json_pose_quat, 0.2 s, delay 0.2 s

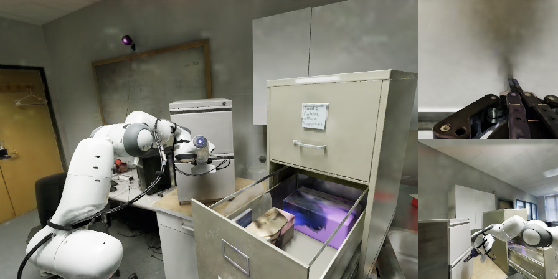R 795 159 293, 62 46 -63, -59 81 1, 0. Camera -172 -552 744, 81 54 -23, 54 -84 -6
{"arm": {"position": [0.795, 0.159, 0.293], "rotation": [0.406, -0.276, 0.861, 0.136], "gripper": 0.000}}

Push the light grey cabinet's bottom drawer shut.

{"arm": {"position": [0.815, 0.169, 0.297], "rotation": [0.418, -0.273, 0.856, 0.133]}}
